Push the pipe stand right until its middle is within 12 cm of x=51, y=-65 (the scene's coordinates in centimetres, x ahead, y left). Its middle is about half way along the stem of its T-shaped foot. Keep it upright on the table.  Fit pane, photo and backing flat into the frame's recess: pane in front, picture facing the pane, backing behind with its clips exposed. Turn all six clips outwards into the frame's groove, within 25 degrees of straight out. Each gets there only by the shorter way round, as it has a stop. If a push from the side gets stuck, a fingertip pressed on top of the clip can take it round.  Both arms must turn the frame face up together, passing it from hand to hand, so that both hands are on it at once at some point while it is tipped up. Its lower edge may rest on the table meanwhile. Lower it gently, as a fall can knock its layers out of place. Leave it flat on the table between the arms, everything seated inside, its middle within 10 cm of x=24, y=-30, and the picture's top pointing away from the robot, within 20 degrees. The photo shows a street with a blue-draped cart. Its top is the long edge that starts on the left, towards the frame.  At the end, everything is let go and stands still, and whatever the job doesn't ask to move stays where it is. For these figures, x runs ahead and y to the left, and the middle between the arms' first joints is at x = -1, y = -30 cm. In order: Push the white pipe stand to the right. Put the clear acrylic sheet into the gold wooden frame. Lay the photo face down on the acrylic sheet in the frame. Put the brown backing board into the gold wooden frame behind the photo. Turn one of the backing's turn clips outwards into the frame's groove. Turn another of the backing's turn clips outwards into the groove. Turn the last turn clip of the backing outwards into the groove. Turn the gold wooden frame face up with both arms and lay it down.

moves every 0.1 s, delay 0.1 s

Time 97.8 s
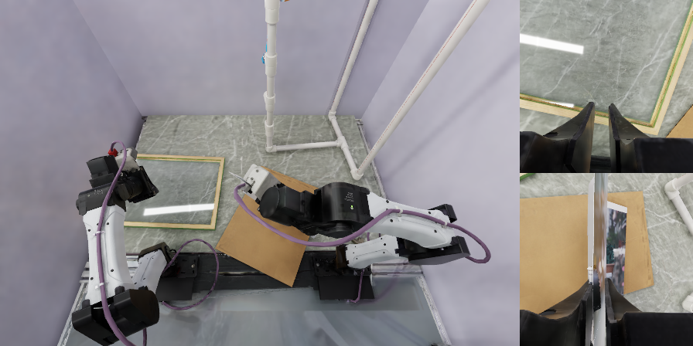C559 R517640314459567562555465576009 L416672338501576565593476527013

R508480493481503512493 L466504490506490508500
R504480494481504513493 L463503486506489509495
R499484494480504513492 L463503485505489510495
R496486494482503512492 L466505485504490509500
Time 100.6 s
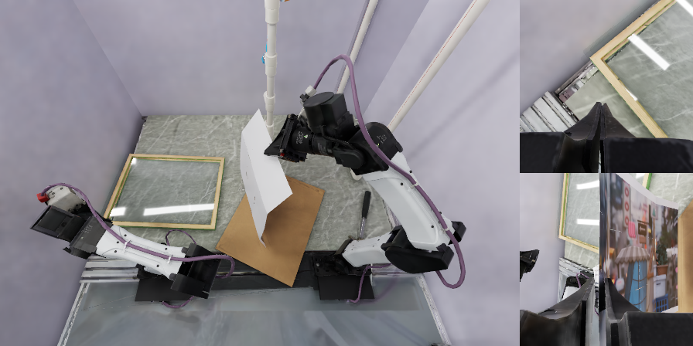C559 R509620338442559556576564512009 L376672312440558555567499574000

R482490509501499510492
R484490507501498509492
R486490505501497508492
R488491503502497507492
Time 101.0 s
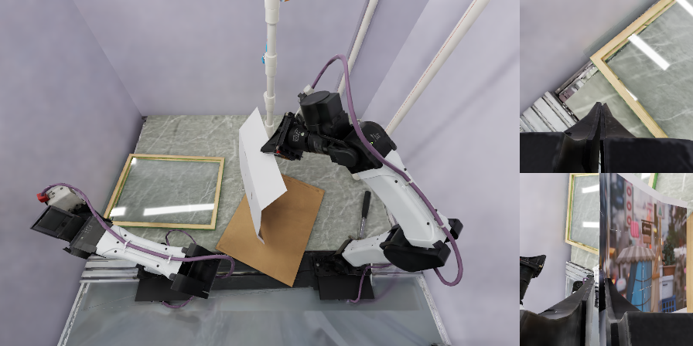C559 R507620340441558556574566510009 L376672312440558555567499574000

R490490502502496507492
R490490501502496507492
R491491501502496506492
R492492500502496505492
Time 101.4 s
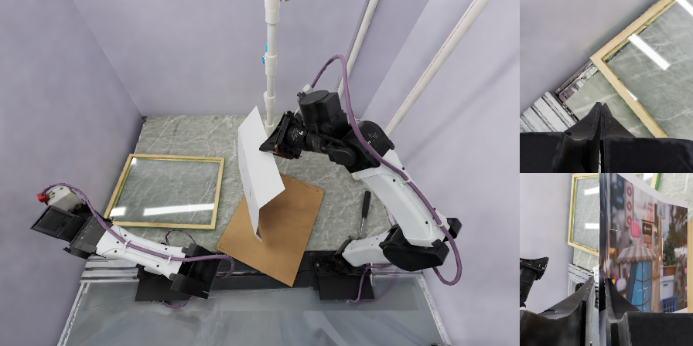C559 R506620341440556557573568510009 L376672312440558555567499574000

R494493499502497504492
R496495499501498503492
R499497499
R501498499
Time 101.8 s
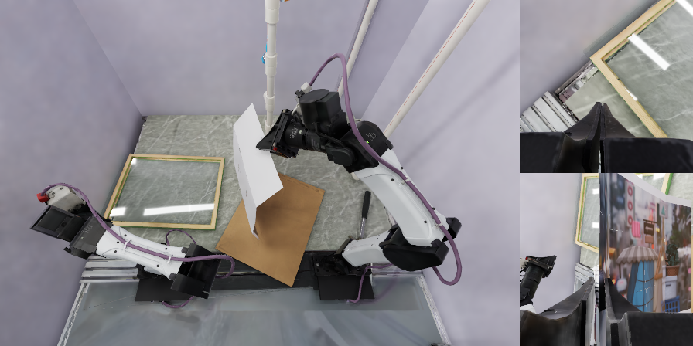C559 R504618342437553556570570513009 L376672312440558555567499574000

R502499499
R502500499
R502500499
R502500499
R502500499
R502499499
hold
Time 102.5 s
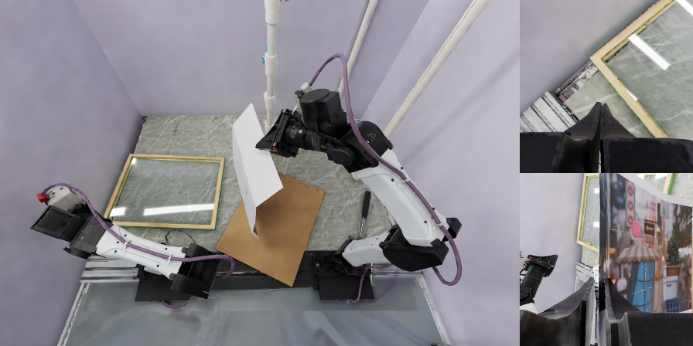C559 R504618341436553556570571513009 L376672312440558555567499574000

hold
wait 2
R489500509499503503492
R477499519499506507492
R466499528498509511492
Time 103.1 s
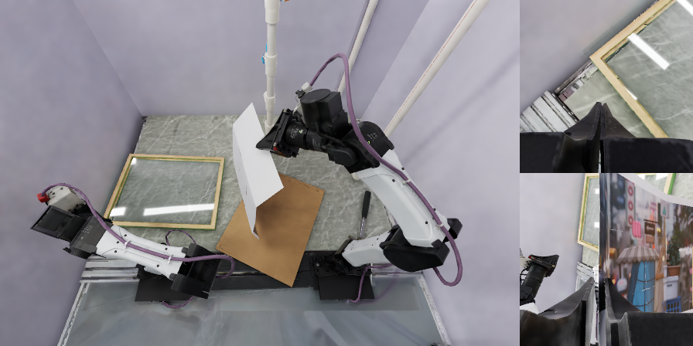C559 R504617342436552556569572512009 L376672312440559555567499574000

R467501528498509510492
R462502527498509511492
R458500524499509512492
R452497525500510514492
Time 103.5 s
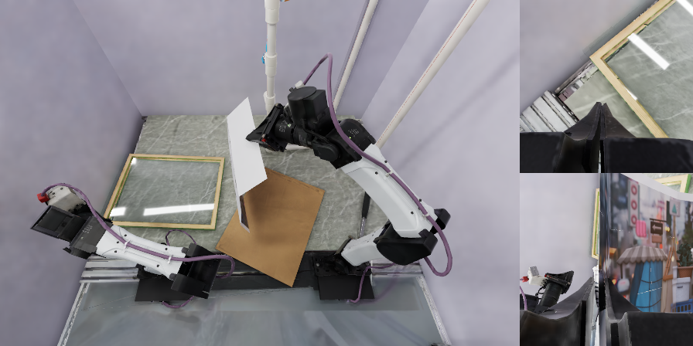C559 R496617349436548560563578505009 L376672312440559555567499574000

R458499522500508511492
R456501519500508510492
R455499514501508511492
R449496511502508512492
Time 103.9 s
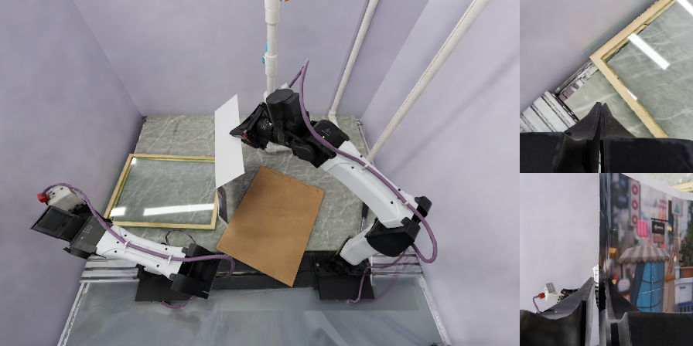C559 R484619354436544564556583500009 L376672312440559555567499574000

R456494508502506511492
R457495509502506510492
R457494509503507510492
R451492507504507511492
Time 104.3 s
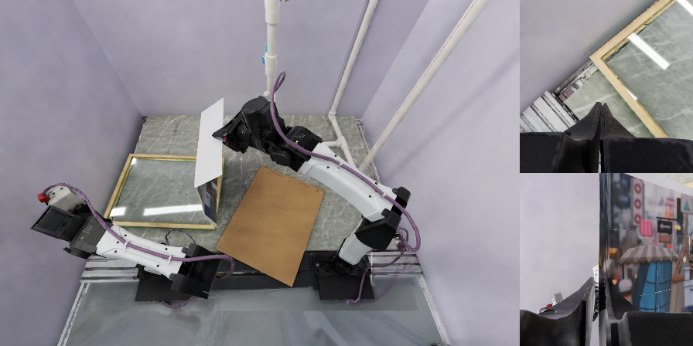C559 R472622355436540566551586496009 L376672312440559555567499574000

R457493504503505510492
R457496504503504509492
R457496506502504509492
R452494505503504510492
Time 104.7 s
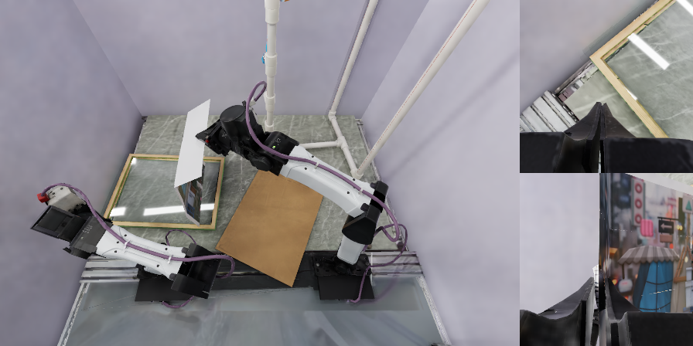C559 R460625355436536568546589496009 L376672312440559555567499574000

R457495502503503509492
R457500501502503508492
R456501502502503508492
R453498503502503509492
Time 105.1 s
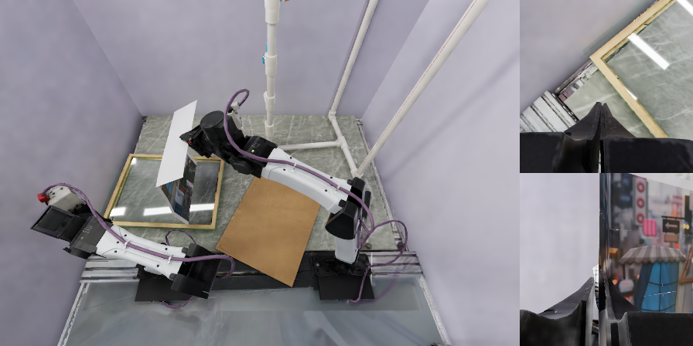C559 R447627356435533569541591496009 L376672312440559555567499574000

R458500501502502508492
R463503500502501507492
R469502500502502506492
R472497500502502506492
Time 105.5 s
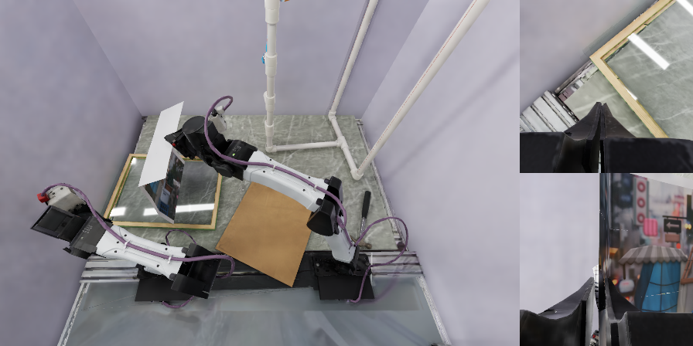C559 R436629357434529569537593496009 L376672312440559555567499574000

R474496499502502506492
R477498497501501505492
R481500497501501504492
R483501497501501503492
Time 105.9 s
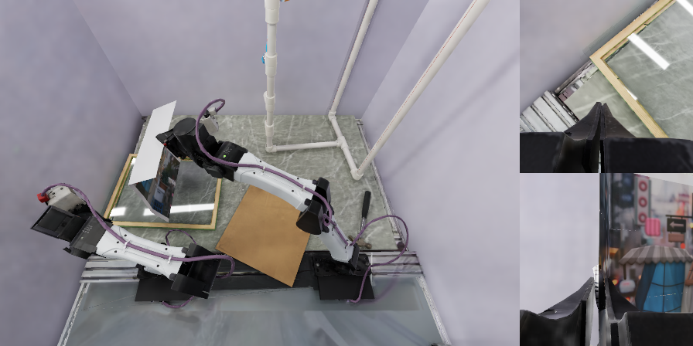C559 R430629358433526570533594497009 L376672312440559555567499574000

R484502497
R483502496
R483503496501501502492
R486505495
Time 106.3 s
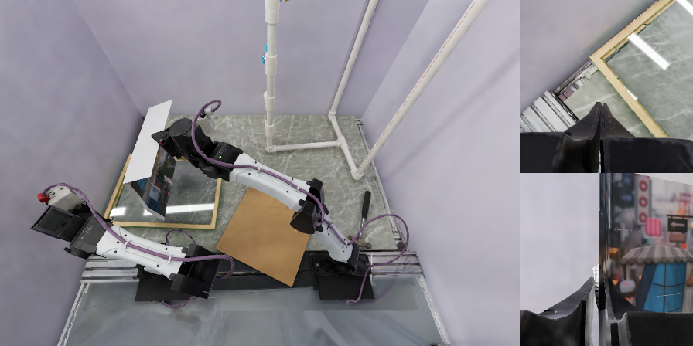C559 R427628358433523571530595498009 L376672312440559555567499574000

R490508495
R492507496
R494505496
R494505496
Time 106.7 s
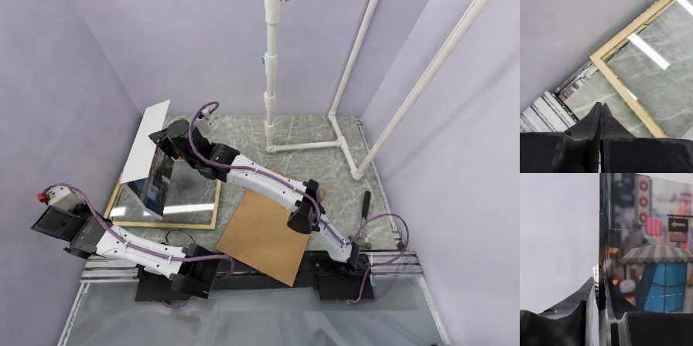C559 R425629358433522571529596498009 L376672312440559555567499574000

R494506496
R494506496
R496505496
R499503498
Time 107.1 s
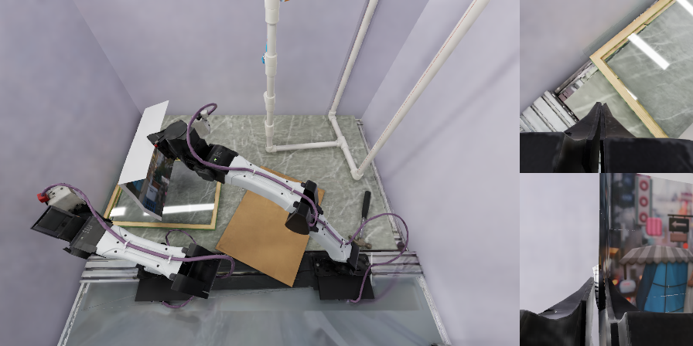C559 R424630357433522571529596498009 L376672312440559555567499574000

hold
R501499502
R501499501
R501499501
R501499501
R501499501
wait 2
R515501500500500497492
R530503500499500494492
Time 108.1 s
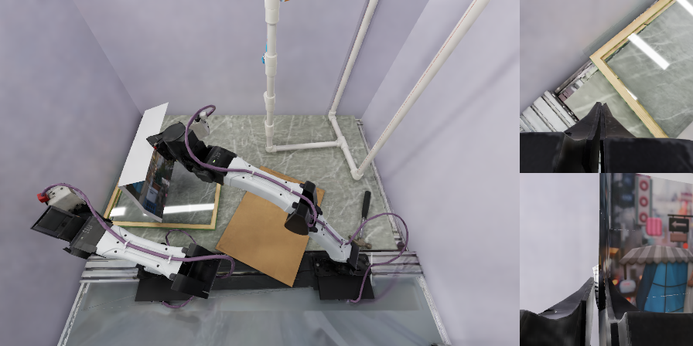C559 R423631357434523571530595497009 L376672312440559555567499574000

R544503498499501491492
R541484498501500495493
R545474500504500498492
R547480500504500497492
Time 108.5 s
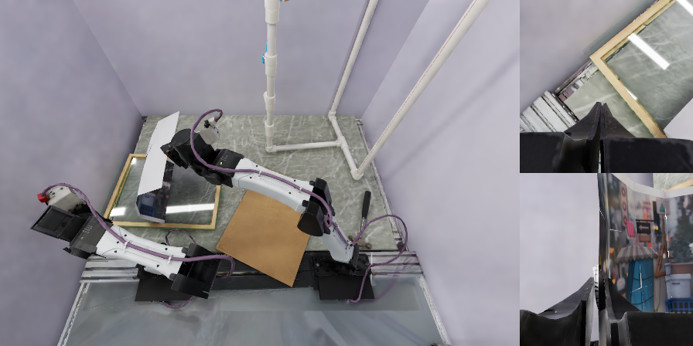C559 R432637356437533571540591493009 L376672312440559555567499574000

R551499499503499492493
R539499500502499494492
R537499500503498495492
R538501499503498496492
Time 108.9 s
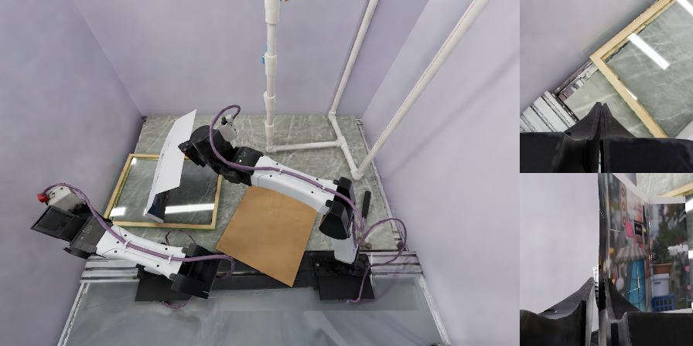C559 R445637356441536572545589492009 L376672312440559555567499574000

R545508497502498494492
R537502498503498496492
R535500499503498498492
R534505499504498498492
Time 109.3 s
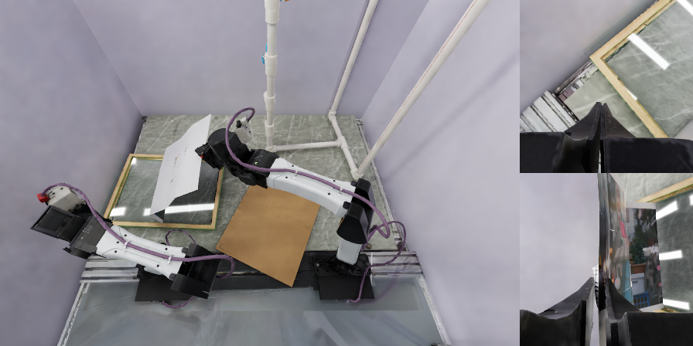C559 R457642356444541572551585491009 L376672312440559555567499574000

R538516498503498497492
R531512499503498497492
R529510499503498499492
R528511499503497499492
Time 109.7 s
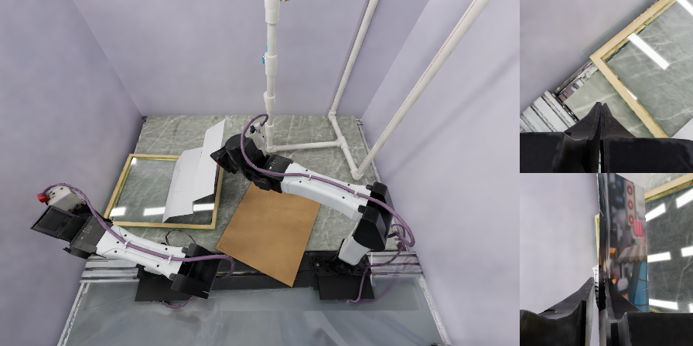C559 R468648356447544573555583490009 L376672312440559555567499574000

R534520498503497499492
R528514499503498499492
R526514499503497500492
R524515499504497501492
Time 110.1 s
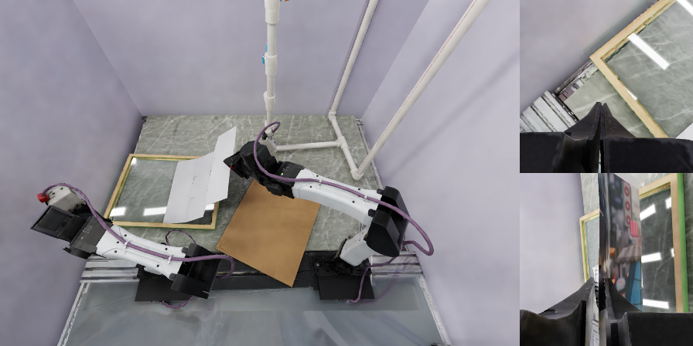C559 R477656355449546573558581489009 L376672312440559555567499574000

R529523498504497501492
R524518499503497501492
R521517499504497502492
R519517499504496504492
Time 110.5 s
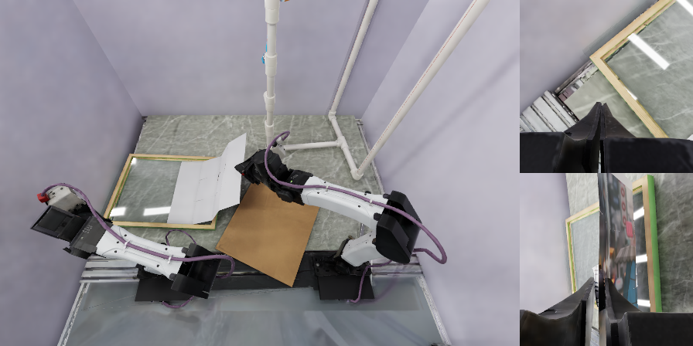C559 R486665355450547573559580488009 L376672312440559555567499574000

R524525498504496504492
R519520499504497503492
R516519500505496504492
R514518499506496506492
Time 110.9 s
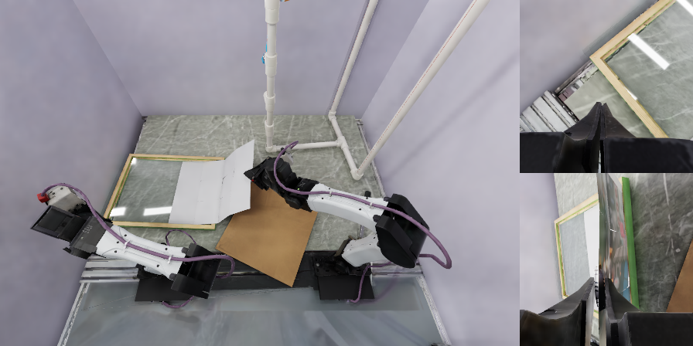C559 R493675355450547573558580488009 L376672312440559555567499574000

R518526499505496506492
R515521499504497505492
R511516500505496506492
R507515500506496506492
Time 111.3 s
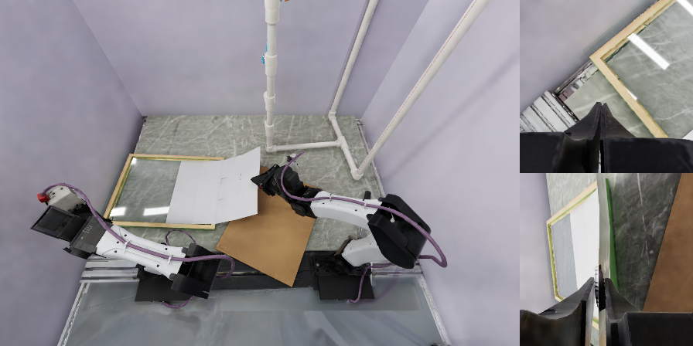C559 R499685354449546573556582488009 L376672312440559555567499574000

R492516500505496505492
R476515500504497502492
R461507501504497503492
R453499502504498504492
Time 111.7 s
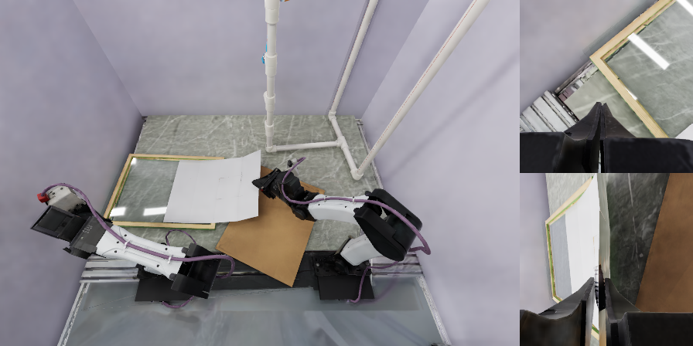C559 R499692354447545572555583489009 L376672312440559555567499574000

R450492505505499507492
R452493507505501507492
R455498506504501507492
R456502505503502506492
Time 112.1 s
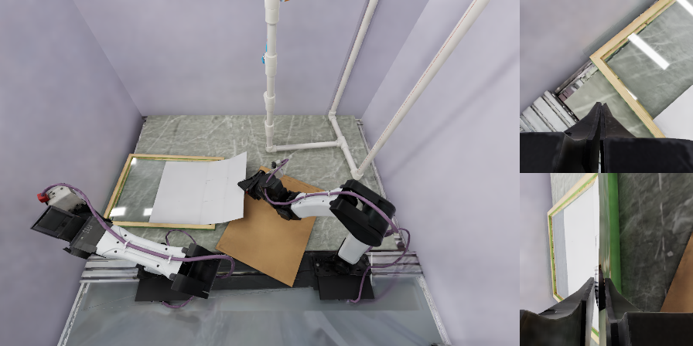C559 R484694354444542572554584493009 L376672312440559555567499574000

R456503505503502508492
R459502505503502509492
R469499504502502508492
R475498504502501509492
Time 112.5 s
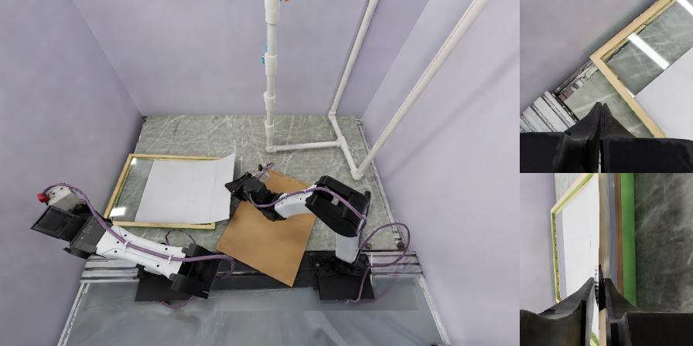C559 R473698355443539572551586493009 L376672312440559555567499574000

R477496504503501510492
R477497503503501510492
R479499501502501509492
R482497501502501508492
